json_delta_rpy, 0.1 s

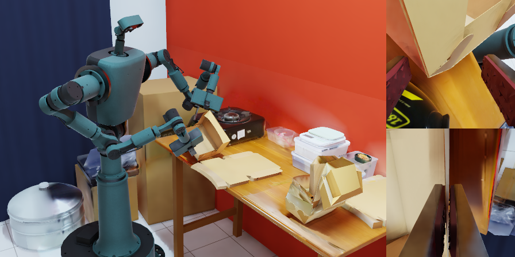R 317 115 58, -9 74 -66, -71 -51 -48, 1. L 307 279 158, -13 -55 -83, -86 -35 37, 50. Camera 962 -1614 843, -32 88 -34, 94 34 0

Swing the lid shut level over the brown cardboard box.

{"right": {"grip": 0.00}, "left": {"position": {"x": 0.2, "y": -1.6, "z": 1.3}, "rotation": {"roll": -0.1, "pitch": -0.4, "yaw": 0.1}, "grip": 0.57}}
